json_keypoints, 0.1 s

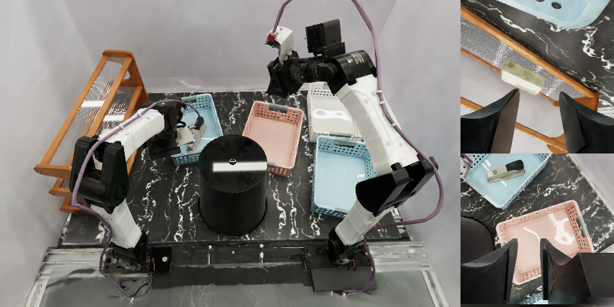R 375 -105 365, 56 62 -55, 79 -61 12, 27. L 328 291 128, 24 34 -91, -86 -37 -36, 44. Camera -199 21 864, 57 0 -82, -2 -100 -1
{"right": {"points": [307.5, -179.3, 430.4, 356.9, -90.7, 362.1, 393.6, -119.1, 367.8]}, "left": {"points": [299.6, 250.5, 236.6, 300.5, 279.7, 115.9, 355.8, 303.2, 139.2]}}

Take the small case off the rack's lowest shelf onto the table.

{"right": {"points": [307.5, -179.3, 430.6, 357.1, -90.9, 362.4, 393.3, -118.9, 368.0]}, "left": {"points": [264.7, 294.0, 224.8, 232.5, 334.2, 111.6, 297.3, 342.5, 115.0]}}
